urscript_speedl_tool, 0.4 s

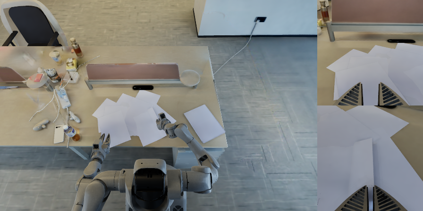R -12 1346 700, -27 74 61, 91 0 41, 8. L -380 1193 501, -1 47 88, 100 0 1, 26. Camera 1385, -1 85 53, 100 1 0

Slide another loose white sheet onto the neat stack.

speedl(in_tool([0.003, 0.032, -0.024, 0.00, 0.00, -0.01]), a=5) # right
rq_move(255) # right
speedl(in_tool([0.000, 0.000, 0.000, 0.00, 0.00, 0.00]), a=5) # left
rq_move(197) # left
